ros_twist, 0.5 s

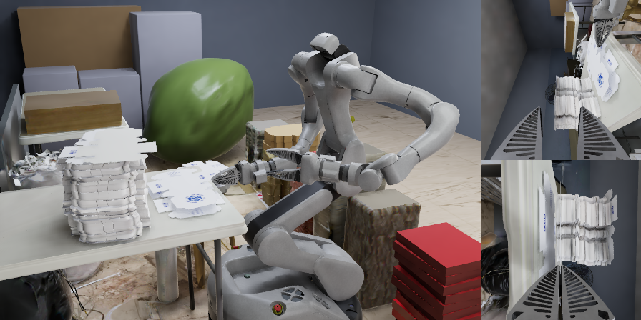R 423 -114 41, 100 6 -6, 6 0 100, 1. L 339 263 240, 72 -70 -1, 0 1 -100, 69. Camera 965 1687 814, -32 -88 -34, -94 34 0

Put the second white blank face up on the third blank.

right_twist: {linear: {x: 0.000, y: 0.001, z: -0.008}, angular: {x: -0.01, y: 0.01, z: 0.00}}
right_gripper: {position: 0.000}
left_twist: {linear: {x: 0.000, y: 0.000, z: 0.000}, angular: {x: 0.00, y: 0.00, z: 0.00}}
left_gripper: {position: 0.070}
